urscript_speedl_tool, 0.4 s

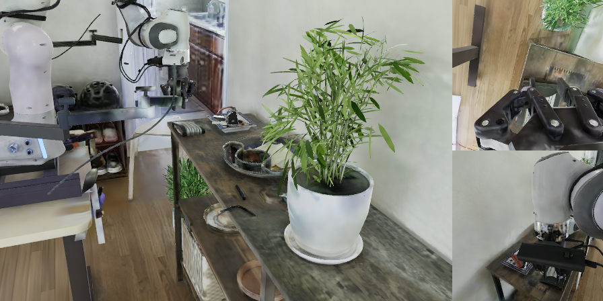R -173 480 1536, -1 100 -1, 82 2 57, 37. Camera 553, 0 39 92, 100 -1 0

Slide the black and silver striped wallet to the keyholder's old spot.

speedl(in_tool([0.001, 0.000, 0.038, -0.01, 0.01, 0.16]), a=5)
rq_move(149)
